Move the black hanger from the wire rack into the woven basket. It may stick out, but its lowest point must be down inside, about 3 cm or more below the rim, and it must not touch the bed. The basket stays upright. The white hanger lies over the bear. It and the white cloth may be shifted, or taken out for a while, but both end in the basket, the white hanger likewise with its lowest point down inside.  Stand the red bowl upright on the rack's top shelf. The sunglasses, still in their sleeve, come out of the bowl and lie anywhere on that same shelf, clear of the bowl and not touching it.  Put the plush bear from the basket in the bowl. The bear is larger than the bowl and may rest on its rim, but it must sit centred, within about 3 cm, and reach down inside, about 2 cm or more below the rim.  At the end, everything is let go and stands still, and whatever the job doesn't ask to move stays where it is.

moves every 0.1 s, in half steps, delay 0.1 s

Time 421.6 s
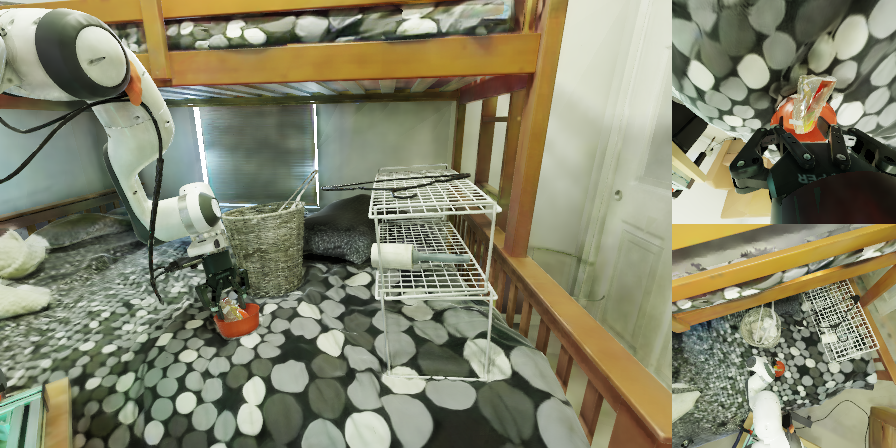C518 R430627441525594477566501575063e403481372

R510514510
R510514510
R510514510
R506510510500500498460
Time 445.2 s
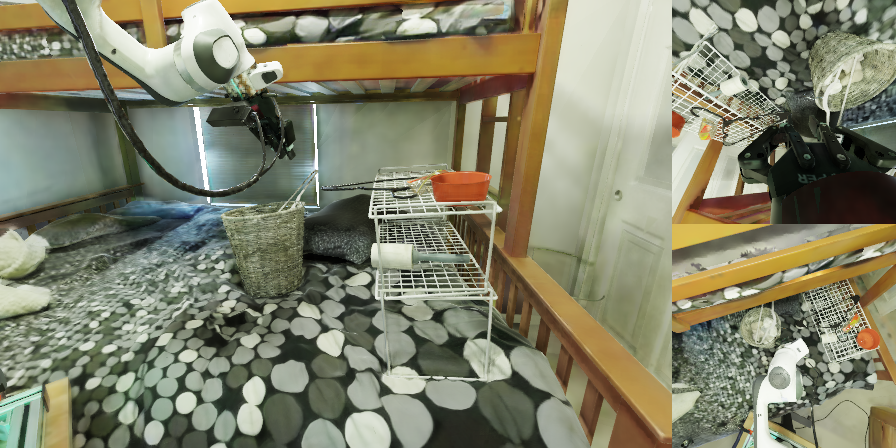C518 R464527467537584539425503566036e394456335

R386534652510512500500
R390534656508514502500
R400544659506514502500
R406550663504516502500
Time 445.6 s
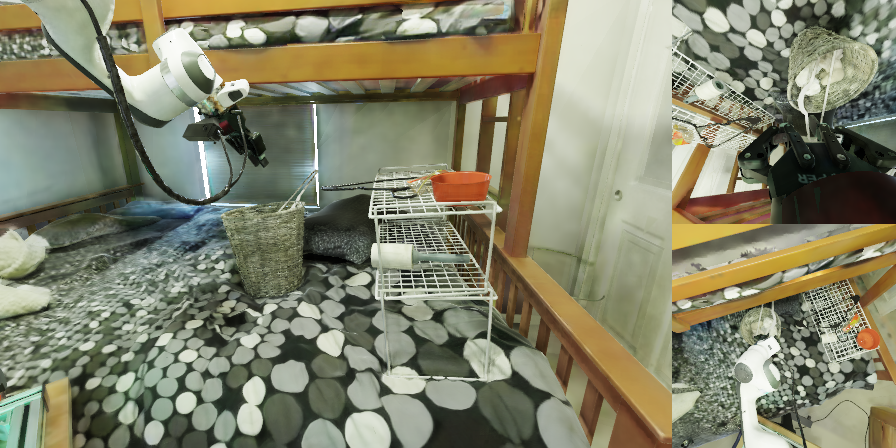C518 R444534485541582540428503569036e396460345

R428570663500514504500
R446590665496514504500
R478604654494512504500
R502614642492510504500
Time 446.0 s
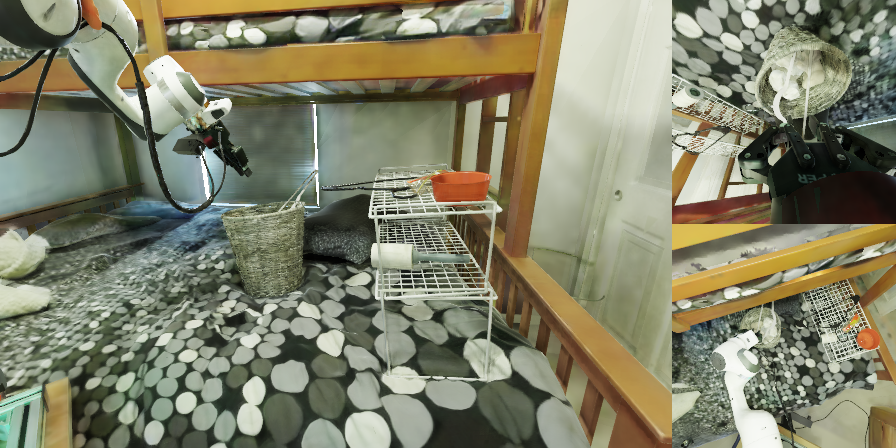C518 R431546503543583536431504572036e400471361

R518604620492508504500
R526590604492506504500
R527564582494506504500
R523544566494504502500
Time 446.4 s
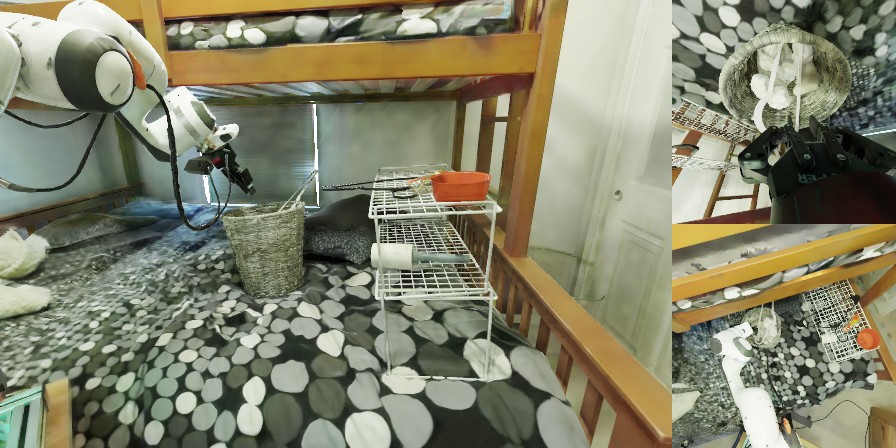C518 R431561516542585532433506574036e402485376

R519522546
R516508532
R514500522
R514496514
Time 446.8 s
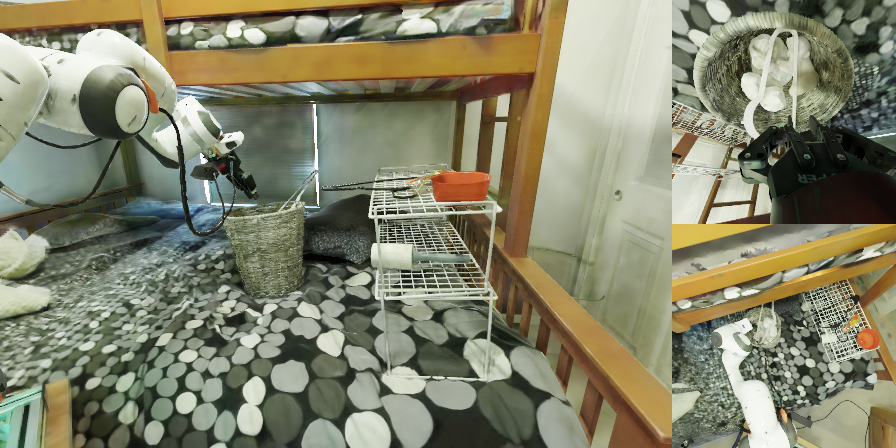C518 R432564520543585531433506574036e402492381

R514498512
R512498512
R508496512
R504492508
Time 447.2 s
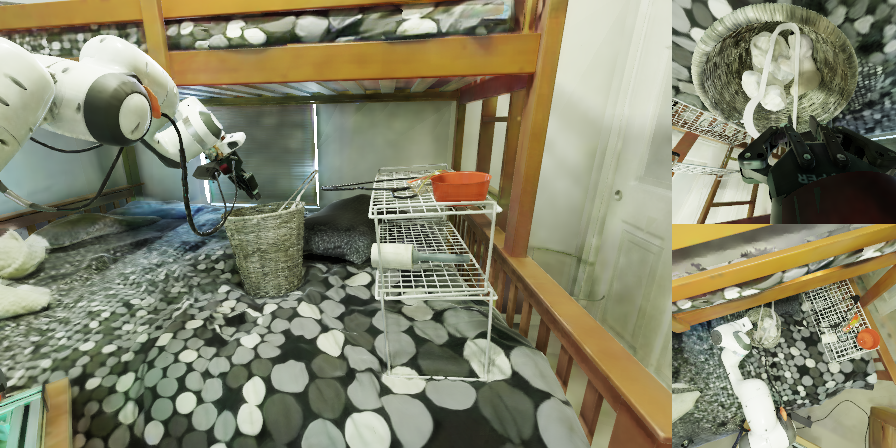C518 R433565521543585529433508574036e402494383

R500492504
R498494500
R496498498
R494500496
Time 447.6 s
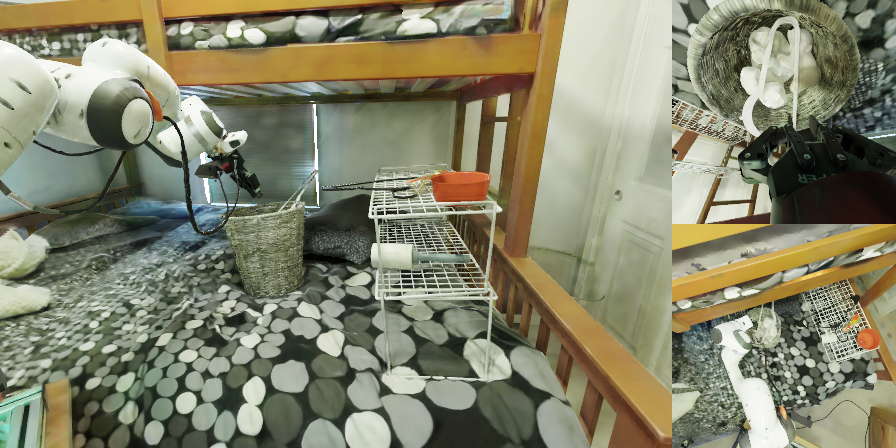C518 R434564522543585530434508574036e402496383

R496502496
R496502496
R498502496
R498500496
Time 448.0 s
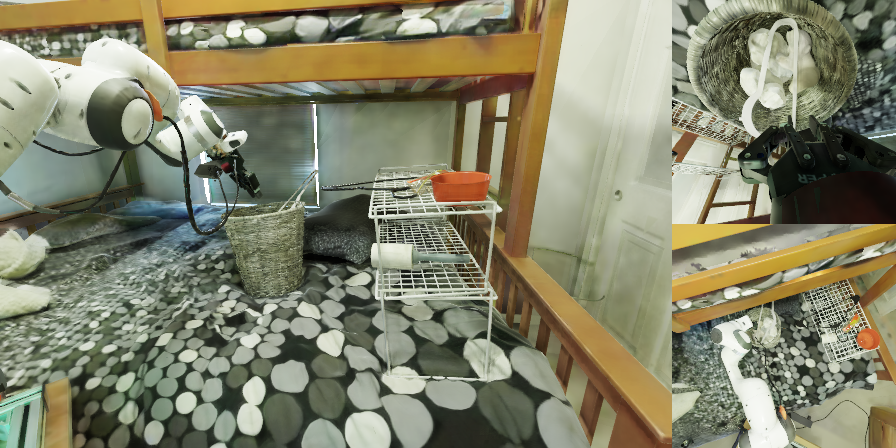C518 R434564522543585530434507574036e402496383

R498500496
R500500496
R500500496
R500500496
R500500496
R500500496
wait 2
R502498498
R502496498
R512520506502498500500
R522544514
R534572526
R543594543
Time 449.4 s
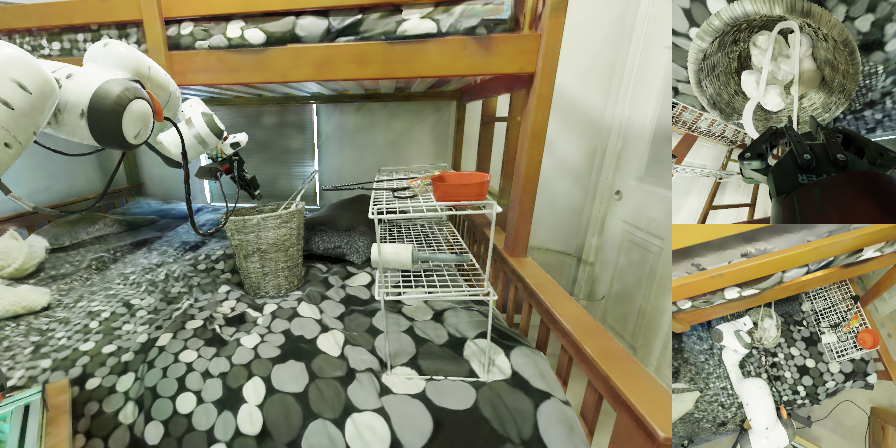C518 R435568521542586528434508574036e402498384

R547598553504496500500
R545594559506496500500
R539578559508496498500
R533564554508498498500
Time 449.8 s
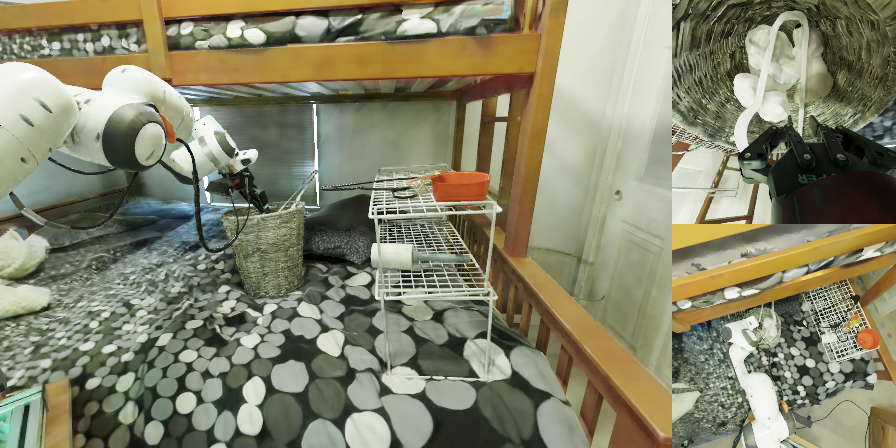C518 R441581524541587528433508574036e404506387

R525546548508498498500
R519534544506498496500
R511520538506498496500
R506512532506498496500
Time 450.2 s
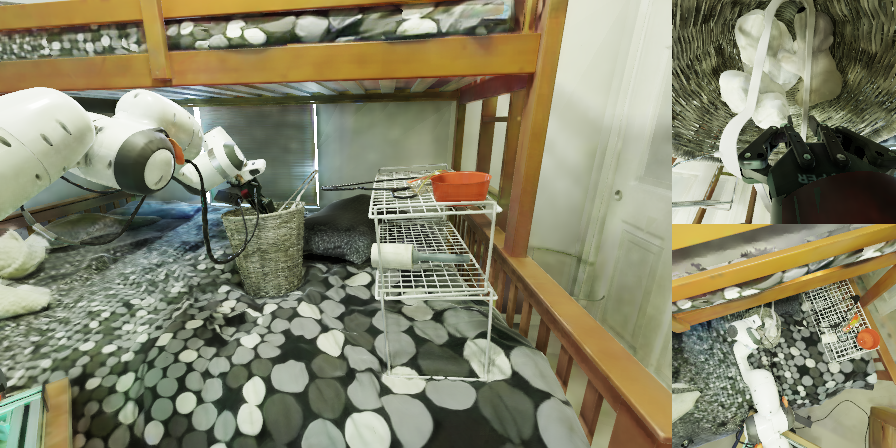C518 R444587527540587529433507573036e405515390

R504506526504498496500
R502504522
R504504518
R504508516
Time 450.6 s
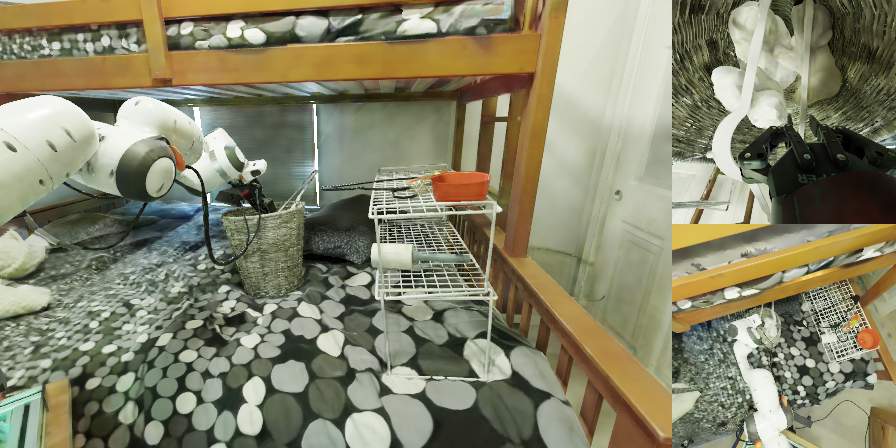C518 R444587529540587530432507573036e404518391

R504506514504502496465
R506498512504502498465
R506490510504502498469
R508484508504502500479
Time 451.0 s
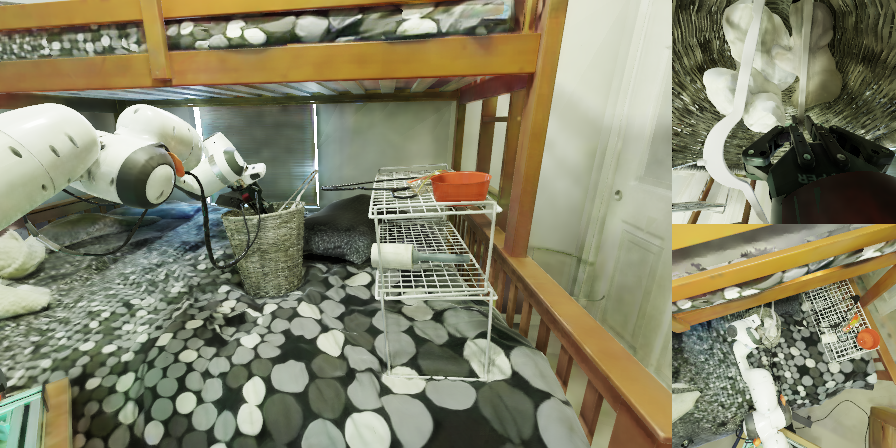C518 R444590530541586530432507573013e403521392

R506488502502502500488
R504492500500500500488
R500498496500500500489
R500502496
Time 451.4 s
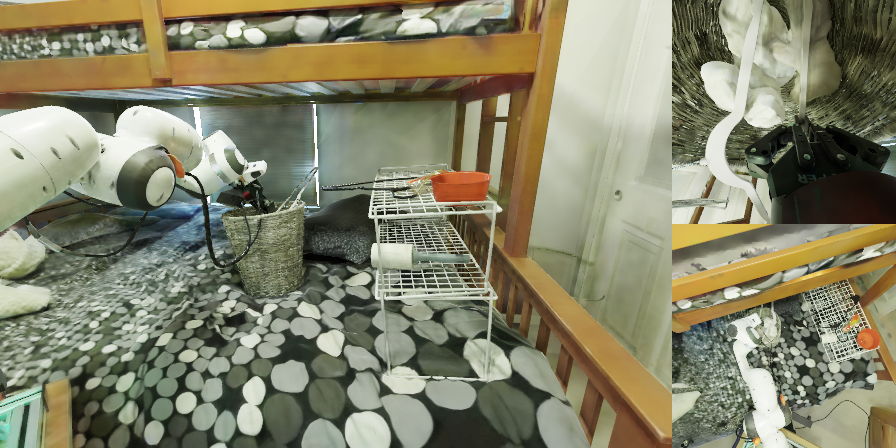C518 R445588531542585531432506573012e403522392

R498502496
R498502496
R498502496
R498502496
R500500496
hold
R500496498
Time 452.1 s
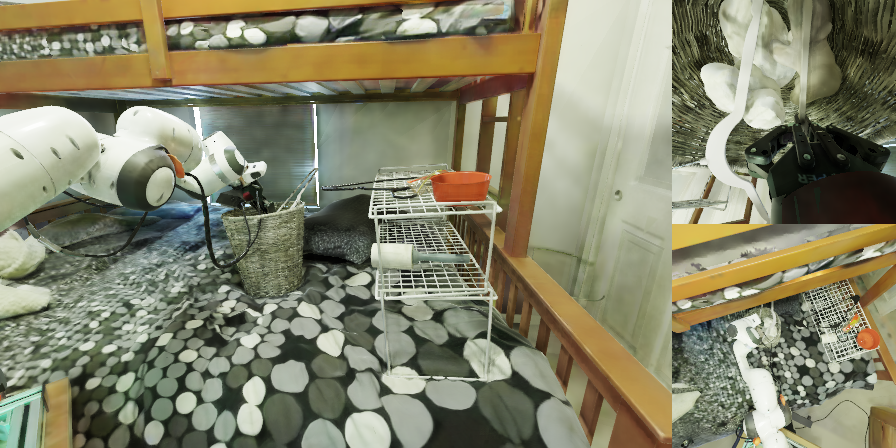C518 R444589531542585531432506573012e403521392

R502496498
R502496498
R502496498
R502496500
R500496500
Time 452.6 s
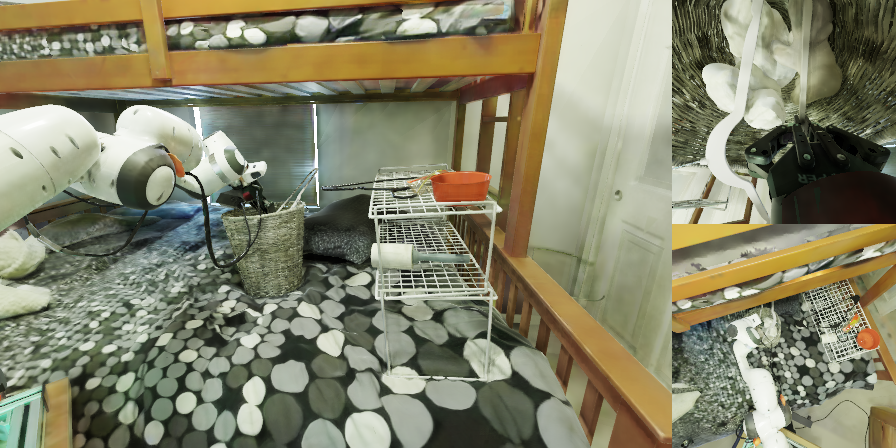C518 R445588530542586531432507573012e403521392

hold
hold
R498476498506498504490
R498450496510494508490
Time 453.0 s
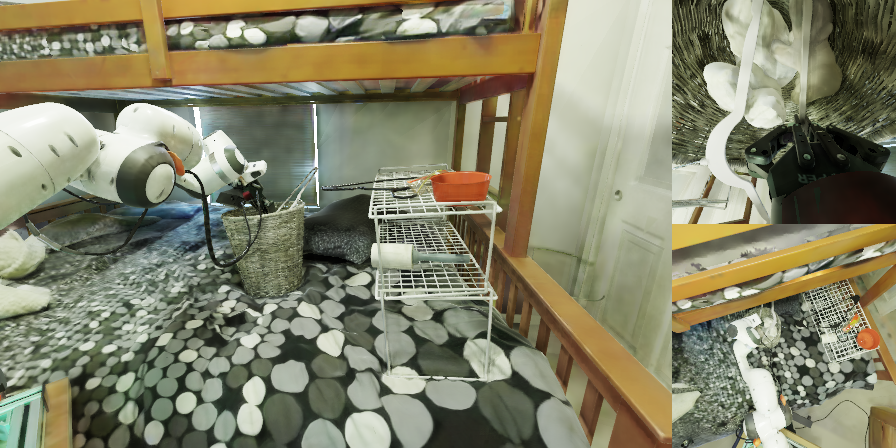C518 R444588531541585532432506573012e404518391

R496412490516490512490
R494384482520486516490
R486360472522480522490
R481350464520476524490
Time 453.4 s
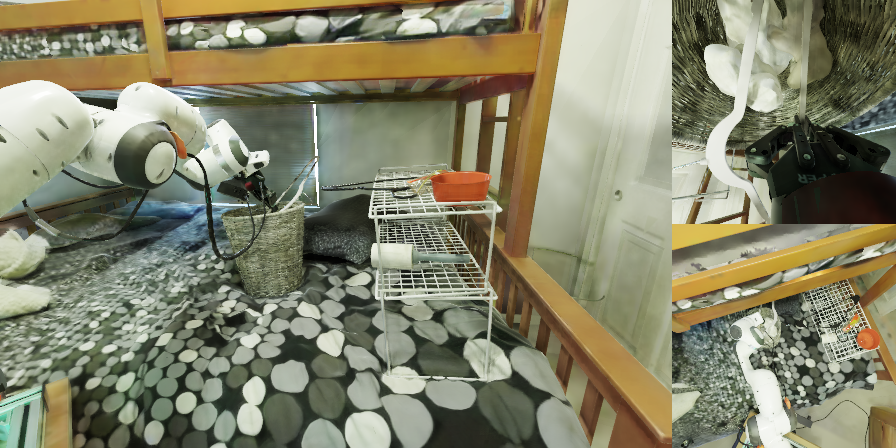C518 R445570532532583546427490568012e410504384

R475340456518468526490
R471332452518462528490
R441352435510458528490
R413374421504454526490
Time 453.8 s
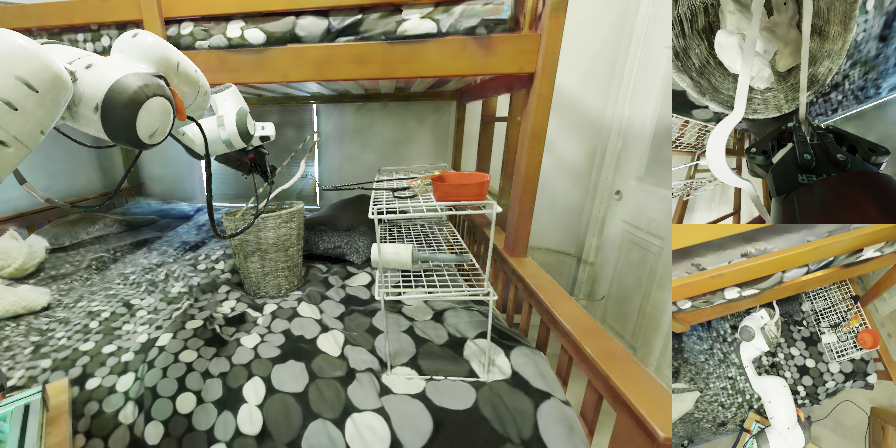C518 R443548527514582556421475556012e415490373

R377426406492456520490
R355468398482458514490
R344498392476462510490
R344506392476464508490
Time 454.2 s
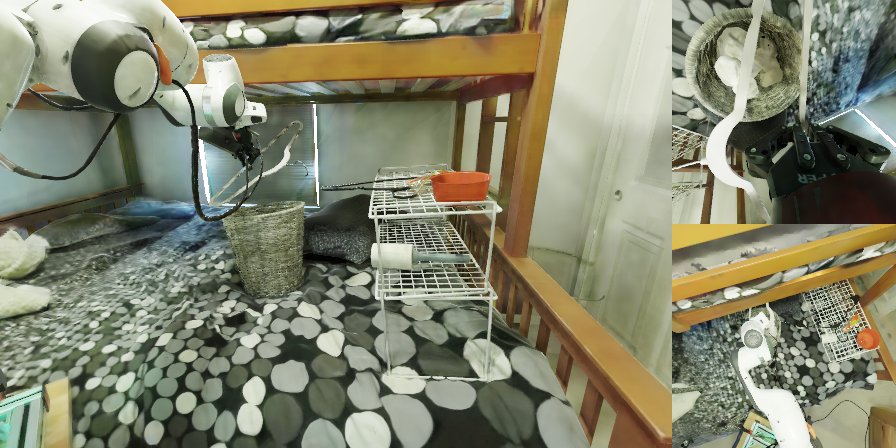C518 R422541514494585552414469541012e416478362

R350508394476464508490
R356506396476466506490
R359508404476466506490
R357510414478468508490
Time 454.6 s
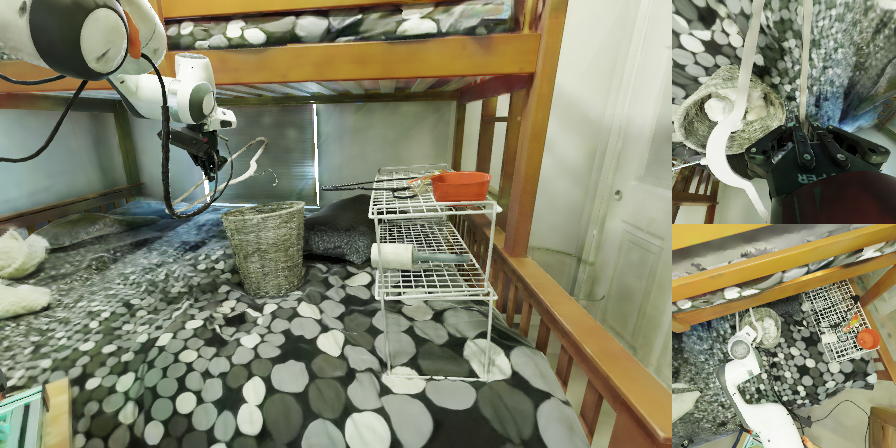C518 R398547497482591537410470531012e412470355

R355514424480468508490
R355518432480468510490
R359530442480470510490
R361538454482472510490
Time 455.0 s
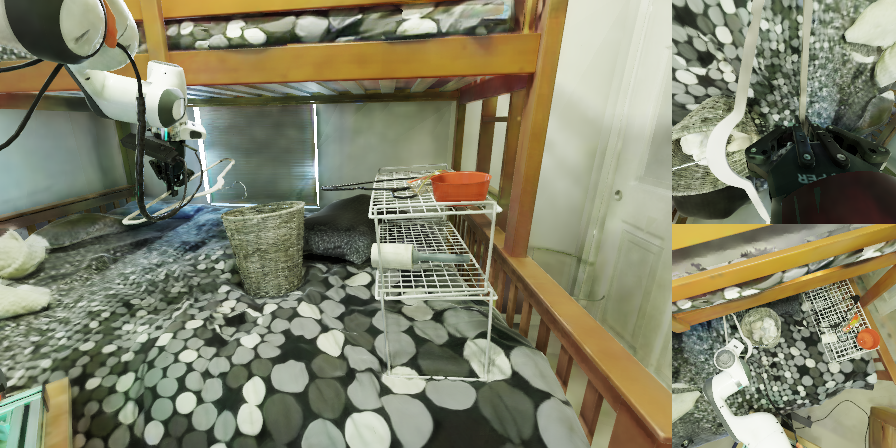C518 R375556483475595520407471523012e407467354

R372556466484474508490
R382570476486478510490
R406590491488482508490
R426606503490486508490
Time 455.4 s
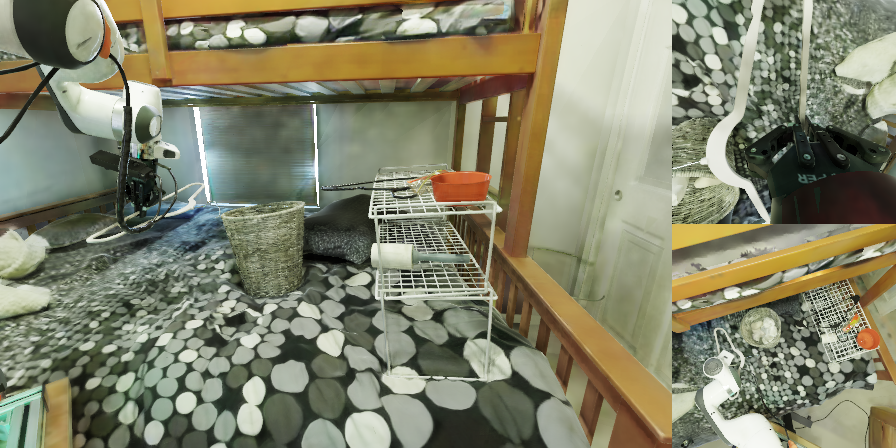C518 R358570471473596505405472515012e405469358

R446616519494492506490
R456622527498494504490
R467624536500498504490
R473624538500498502490
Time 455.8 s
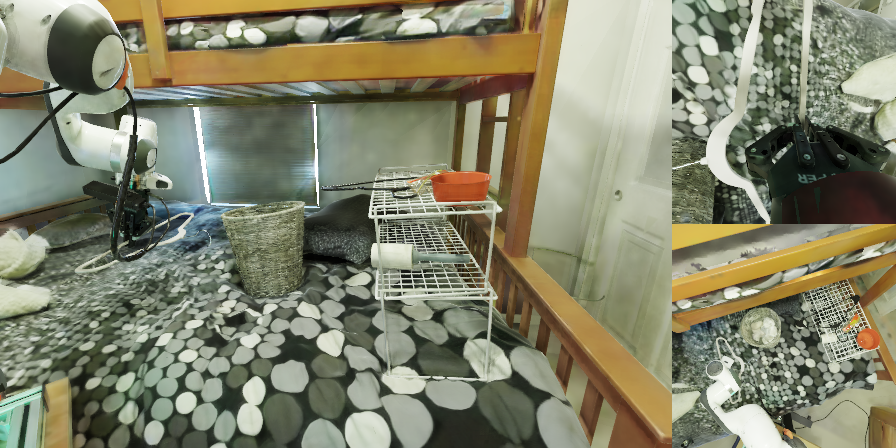C518 R352591466473596498405473513012e406476366

R477624542
R481624544502500500490
R481624546502500500490
R481624546502500498490
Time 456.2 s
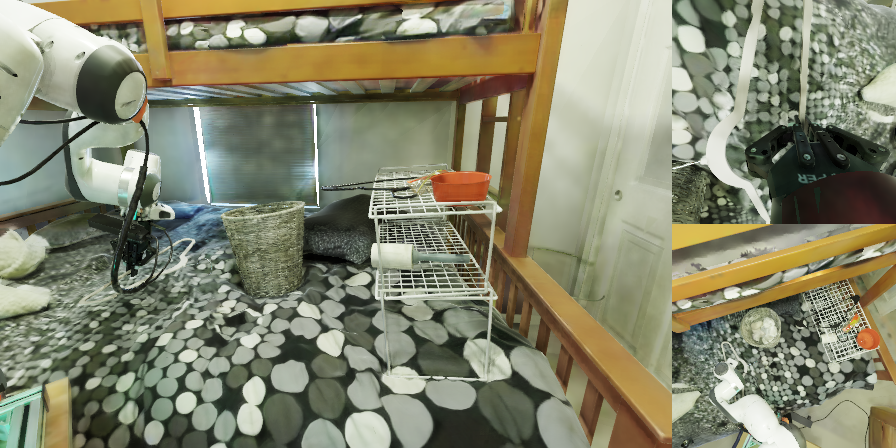C518 R352612464474596494404474514012e407485374

R479612550
R479602554504502498490
R481578556
R483560556504500500490
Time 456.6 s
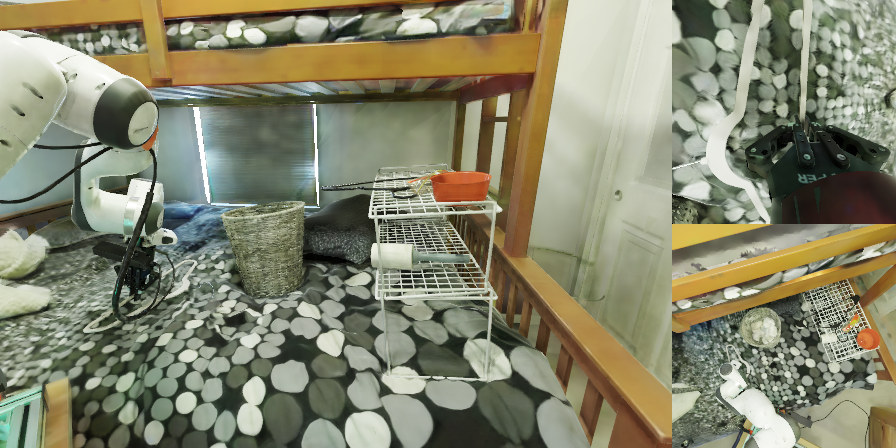C518 R352629462475596492404476515012e406493380

R483532558
R485514558506500500490
R485504556508500500490
R485500552506500498490
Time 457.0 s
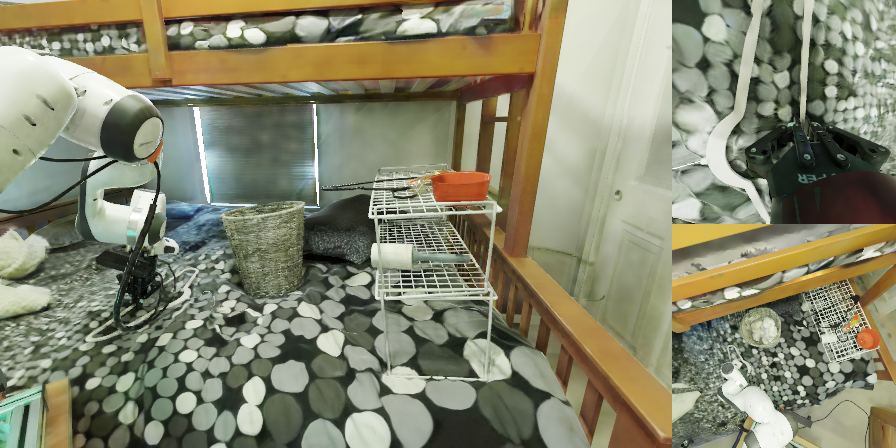C518 R351633463474596492404476515012e405497383

R485502550506498498490
R485502548506498498490
R487500546
R495498540
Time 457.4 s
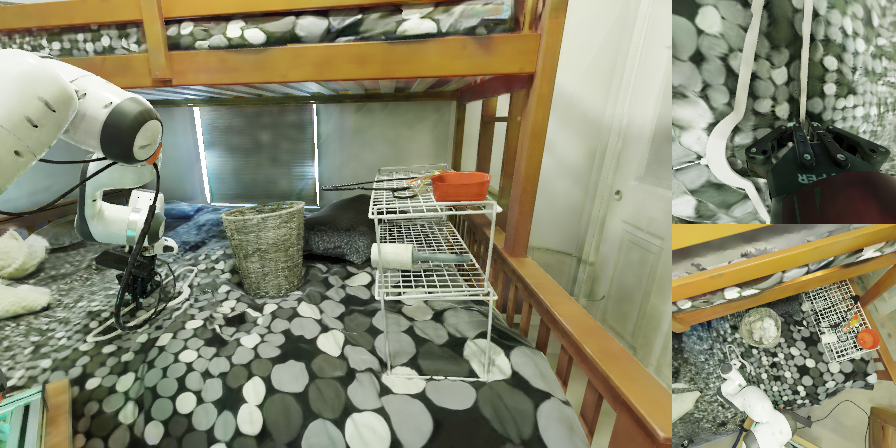C518 R349633465475597493404476513012e405498384

R502498534
R506498526
R508498520
R506498512
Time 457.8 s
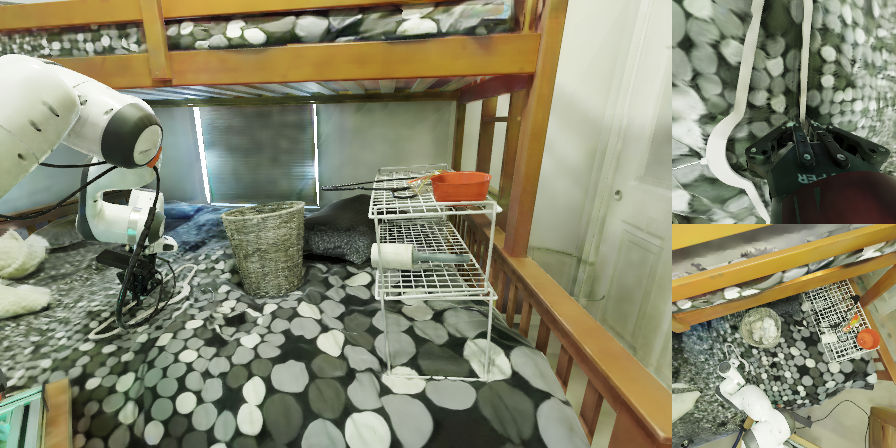C518 R349633469475597494404476514012e404500385

R504498506
hold
hold
hold
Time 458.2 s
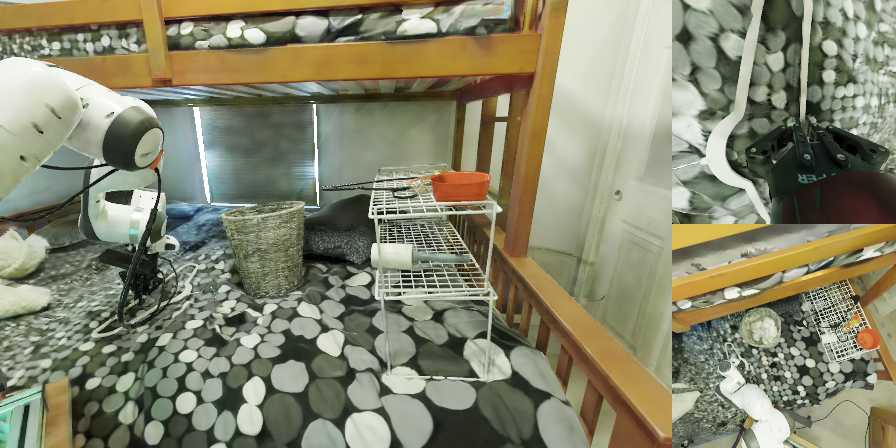C518 R349633470475597494404476514012e404501385

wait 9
R502496498500500500523
R502496498500500500523
R502496498500500500522
R502498498500500500512
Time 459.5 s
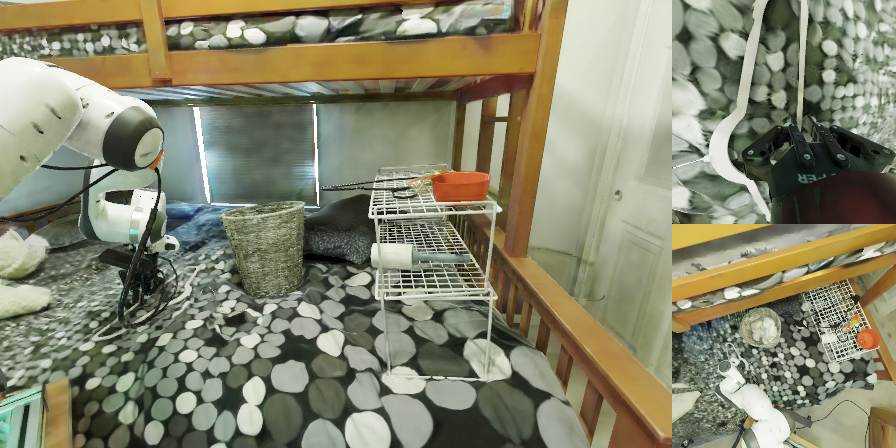C518 R349633470475597494404476514033e404501385

R502472498
R502448498
R500398498
R500356496
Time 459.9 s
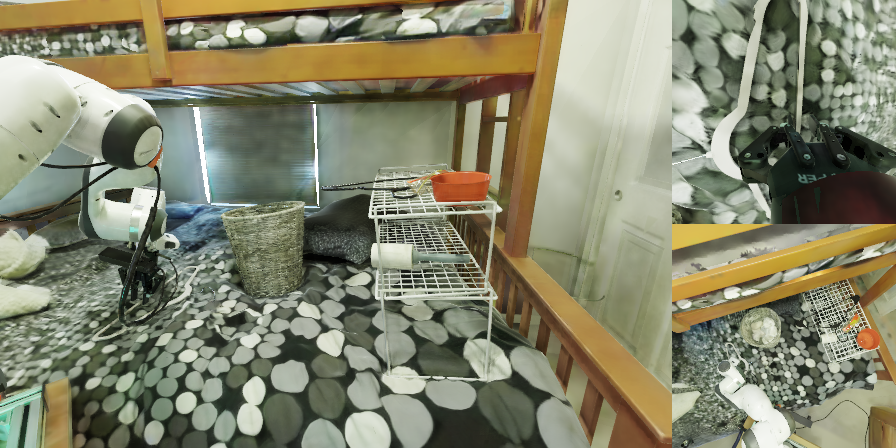C518 R350629471476597495404477513035e404497383

R504322488502500500500
R512306480504498498500
R532306470510488488532
R551314465518480478532
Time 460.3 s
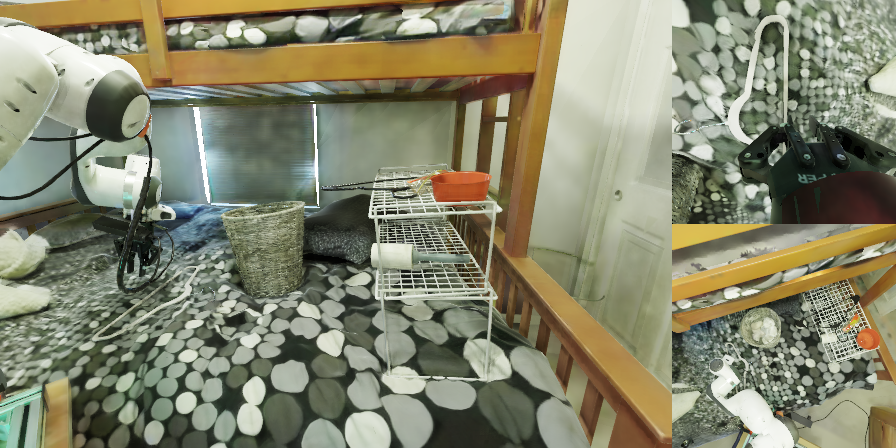C518 R351603473478597497403478512038e403485375

R573328461528472468529
R587340457535466461518
R601358453539462455509
R609374456543458451500
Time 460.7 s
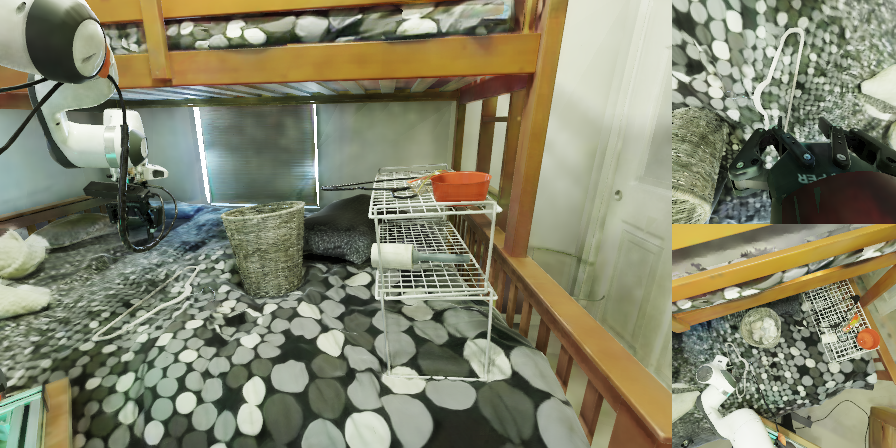C518 R361578471493599510400494495067e397468358

R615388462545456447500
R619396466545454445500
R624404478543450447500
R628408490539446447500
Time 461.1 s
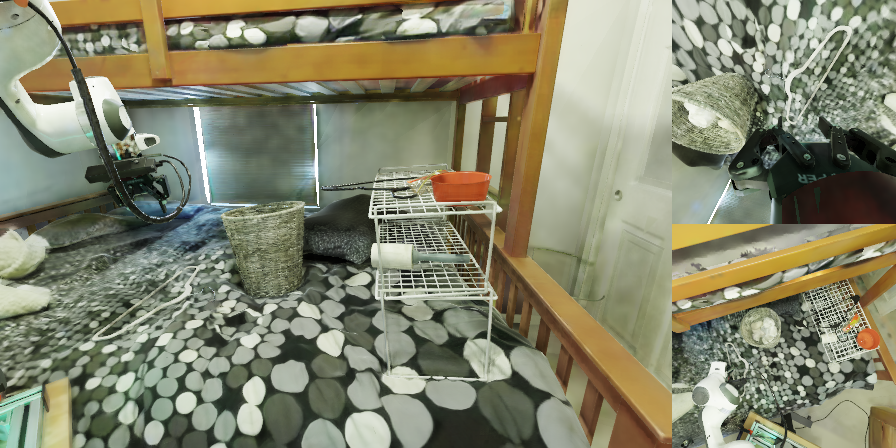C518 R376561469512594532405521475067e387458341

R638418512531440446500
R644428532525438448500
R645450560513434452500
R643470584503432456500
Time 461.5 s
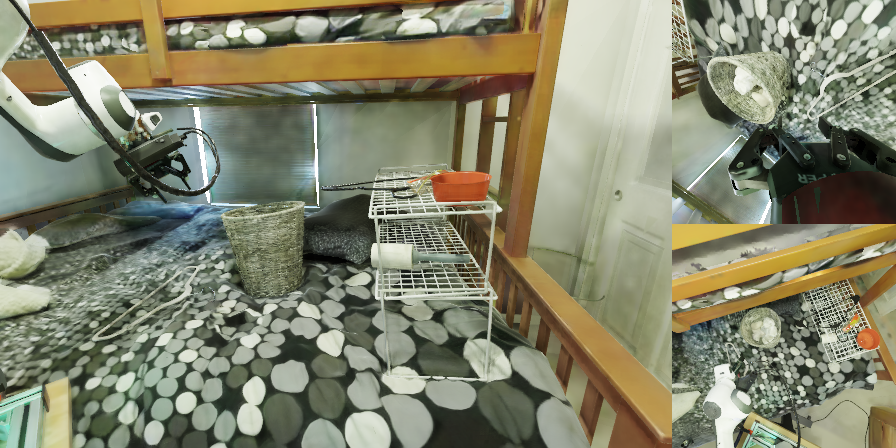C518 R398549472525584549425549455067e383455334

R636494610491432462500
R628510636482432468500
R624530654476434472500
R622544662474438474500
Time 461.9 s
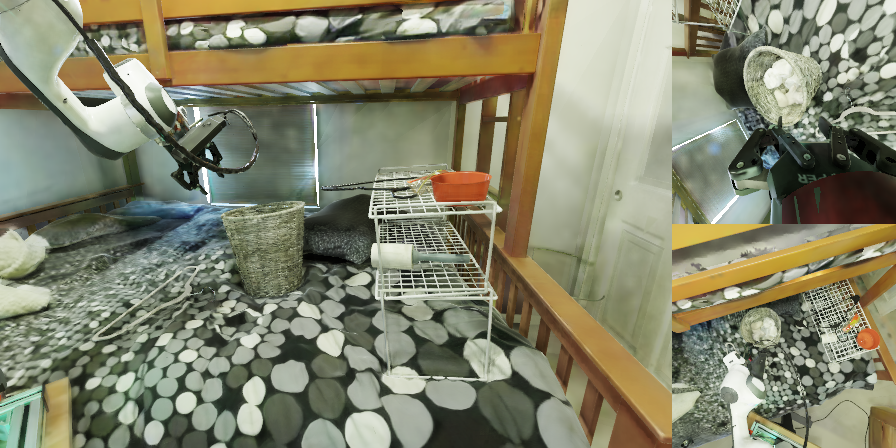C518 R419547484528582550456557431067e394460342

R606576664472446480500
R590604663472454486500
R554628649476468496500
R526642634480480502500
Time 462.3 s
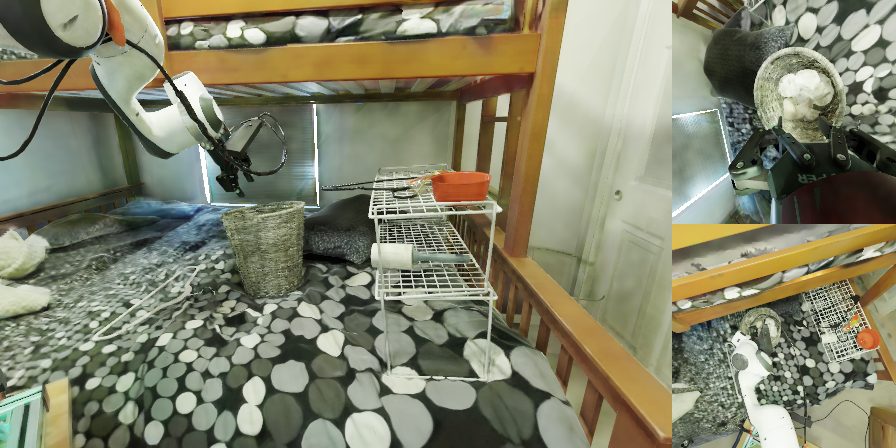C518 R435558502527586543479549415067e410473359

R508632612484488504500
R503614594488492504500
R503582574492496504500
R507558560494498502500
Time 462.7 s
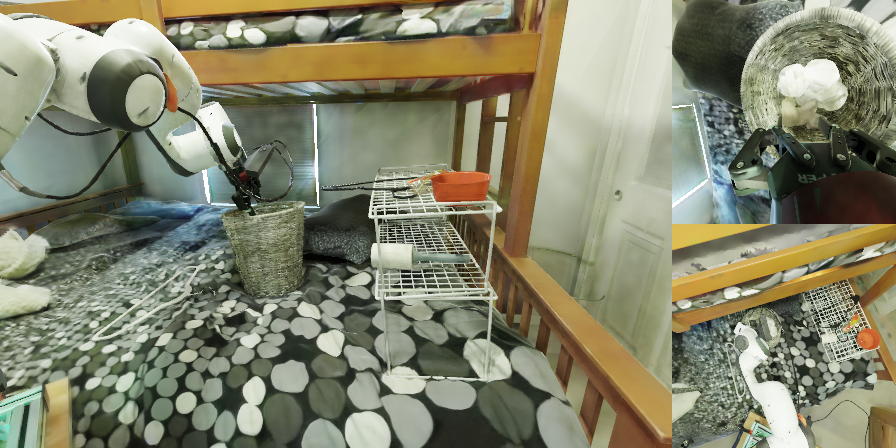C518 R435576513523590537482541411067e415489373

R509534542
R510520530
R508512522
R506510516
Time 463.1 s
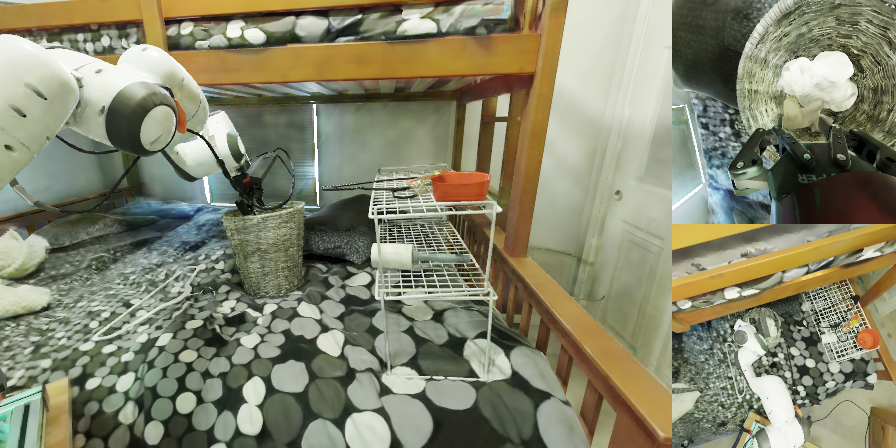C518 R436579517523591535481540410067e415495378

R504510512
R502512510
R500510506
R498506504
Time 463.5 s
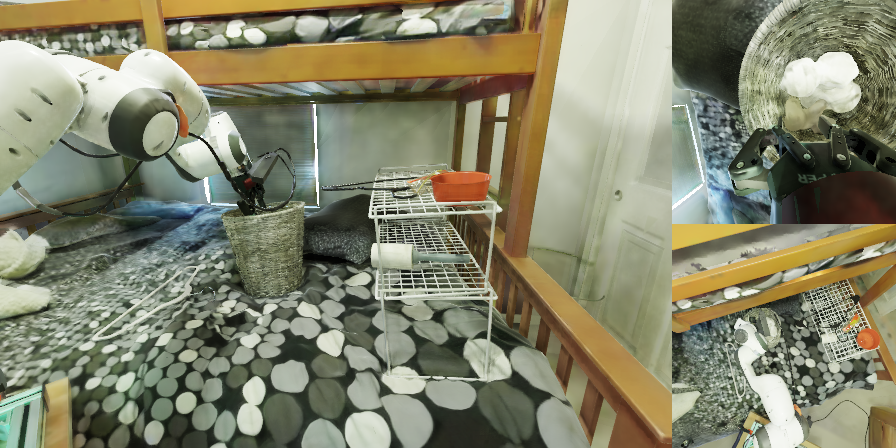C518 R436580519523591535482540410067e415497379

hold
hold
R500496498
hold
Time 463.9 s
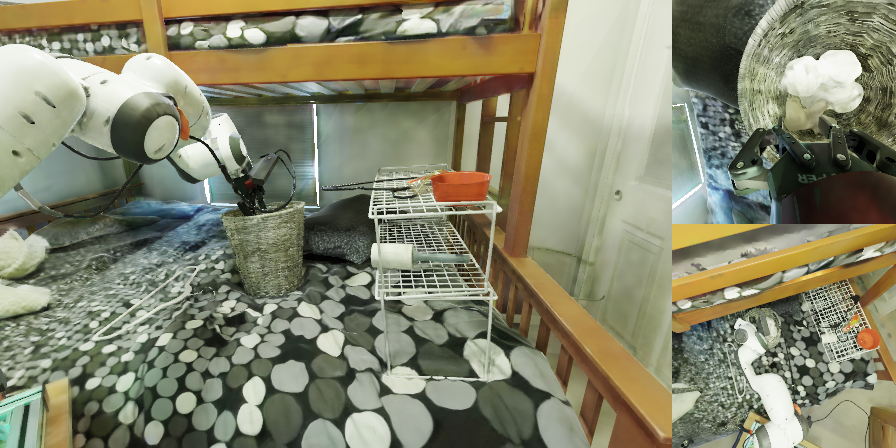C518 R436580519523591536482540410067e415498379

hold
hold
hold
hold
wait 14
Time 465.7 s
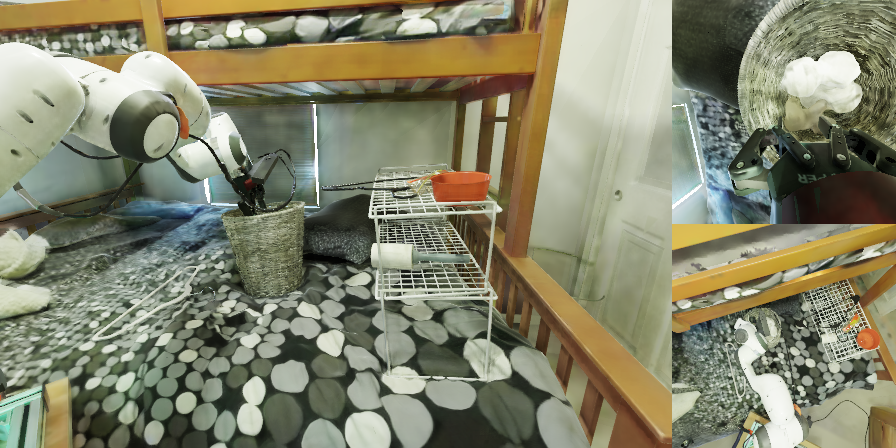C518 R436580519523591535482540410067e415498379

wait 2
R504524510
R510546520
R518574532
R519596544500500502500
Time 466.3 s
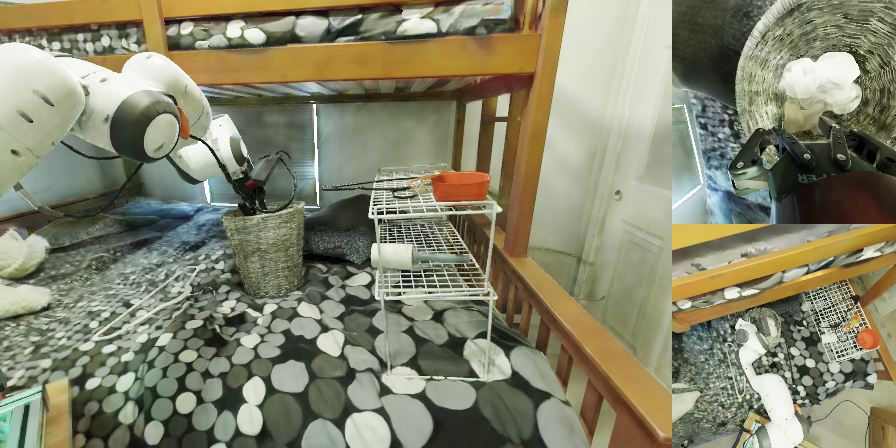C518 R438583518523591535482539410067e415500380

R519602554
R517598560
R515584558
R515570556
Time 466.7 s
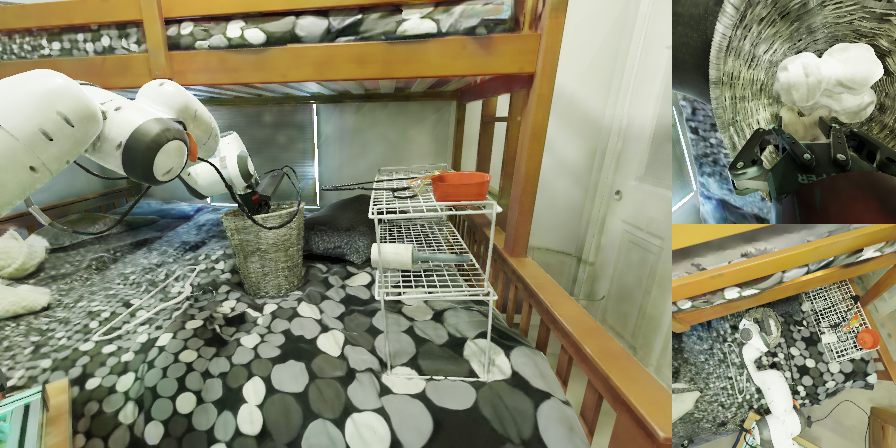C518 R440596522522592534482538409067e415509384

R513554548
R511544540
R510530530
R508522522
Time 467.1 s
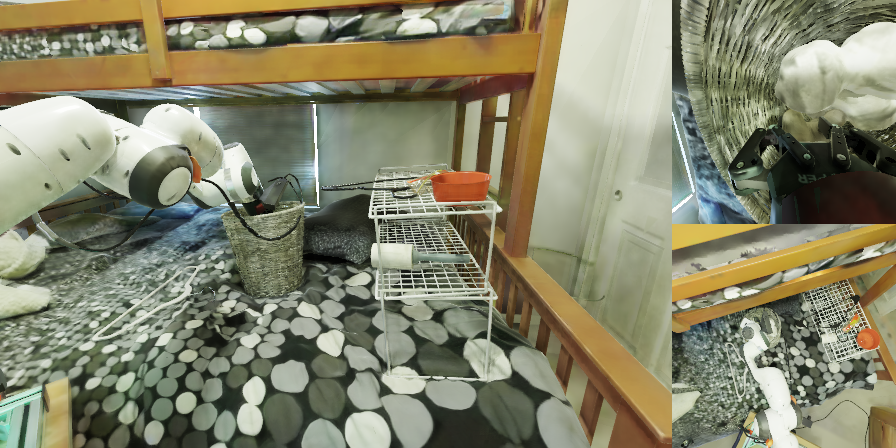C518 R441602526522591535482539410067e414517387

R506516518
R504514514
R504516510
R504518508
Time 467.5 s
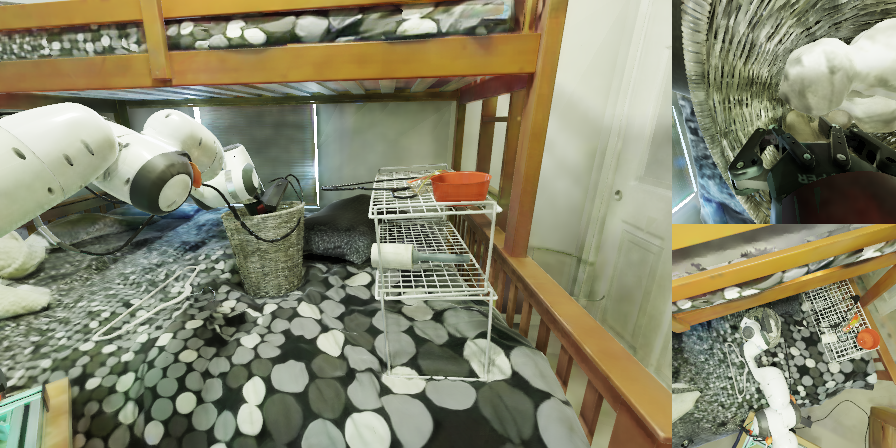C518 R441602527522591536482540410067e413520388

R504514508498502500460
R502506508500502500460
R502498508500502500460
R502494506502502500460
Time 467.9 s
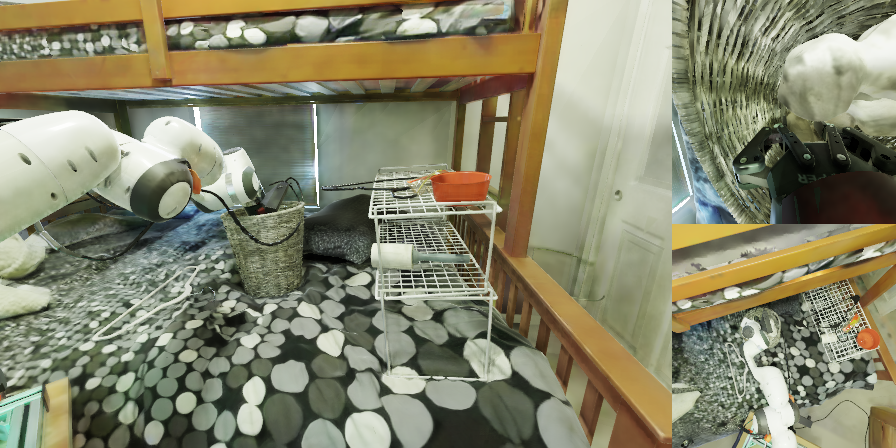C518 R442604528522591535482539410043e412523389

R500498500500502502460
R500498498500502502464
R500498498500502502465
R498498498500500502465
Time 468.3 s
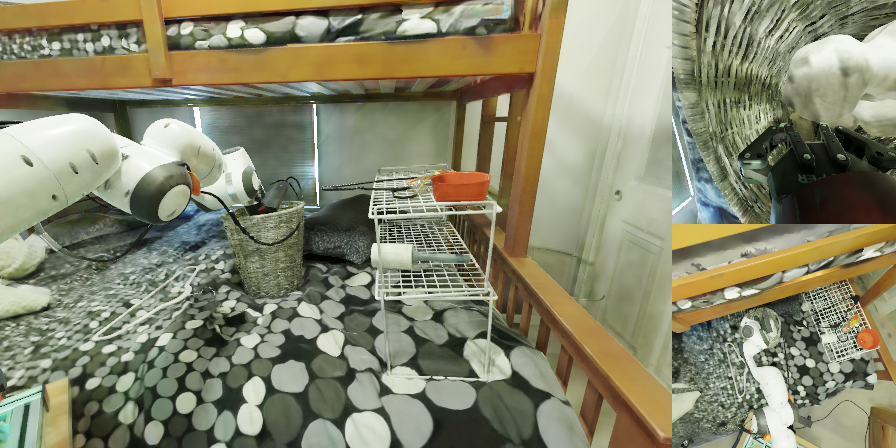C518 R442604528522591535482539410036e412524389

R498472496
R496448492
R494414486
R492384482
R490360472502500498490
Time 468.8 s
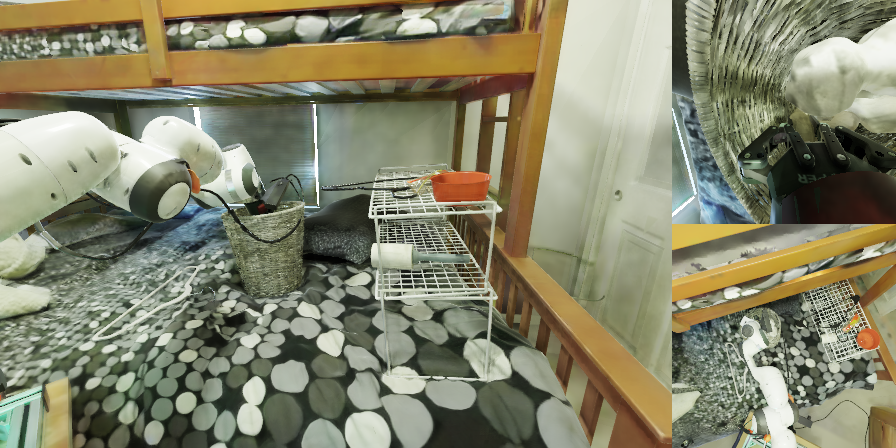C518 R441598529522591536481540410036e412520388

R495350462504498494490
R503346450508498490490
R509346440510500488490
R513342430516502484490
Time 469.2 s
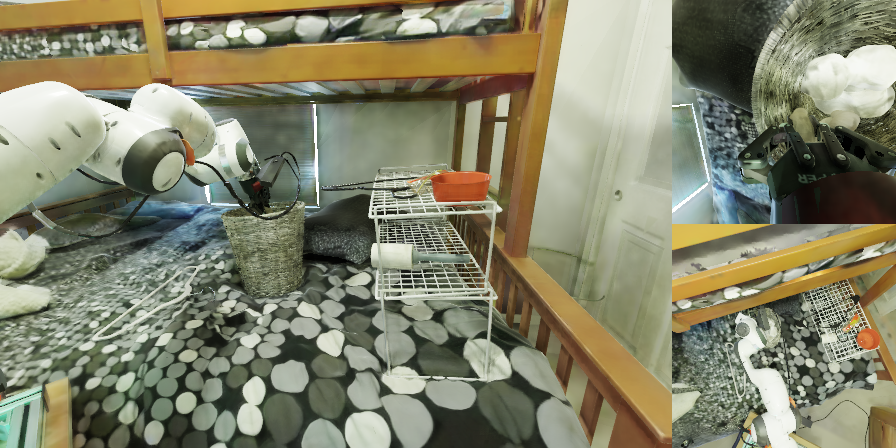C518 R440577528523589540483544412036e412506384

R513340424518504482490
R515334412520508476490
R519328402520512472490
R530336382524526480490
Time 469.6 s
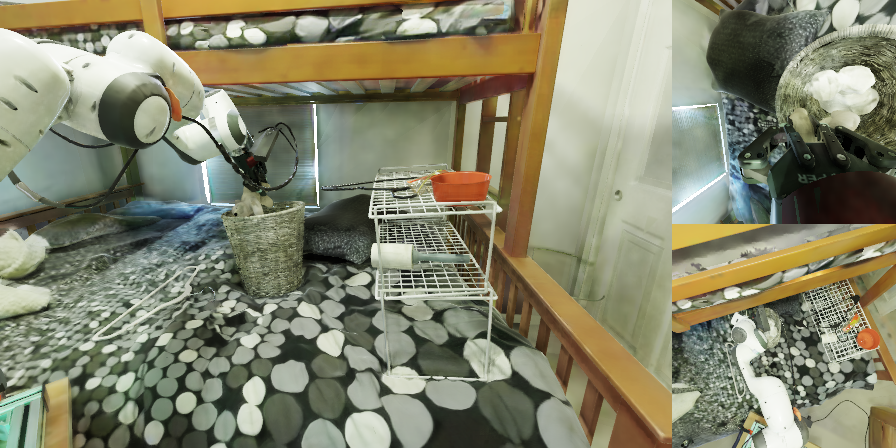C518 R441554523530583548484554417035e411489374

R540346365528538488490
R550380355532550504490
R556414349532556516490
R554442351532558526490
